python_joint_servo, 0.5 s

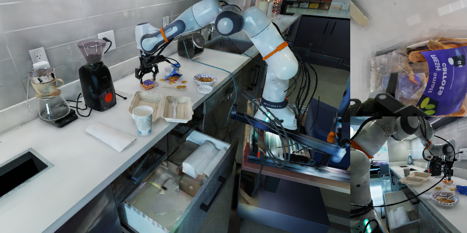R joints 4 43 -7 -77 6 119 30, 730 -20 37, -3 0 -100, 58 81 -1, 85. Camera 173 1139 630, 26 -79 -56, -95 -31 0
arm.servo_j([0.063, 0.749, -0.128, -1.345, 0.100, 2.070, 0.532])
arm.gripper.move(0.085)

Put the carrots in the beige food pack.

arm.servo_j([0.057, 0.783, -0.123, -1.338, 0.105, 2.112, 0.523])
arm.gripper.move(0.084)
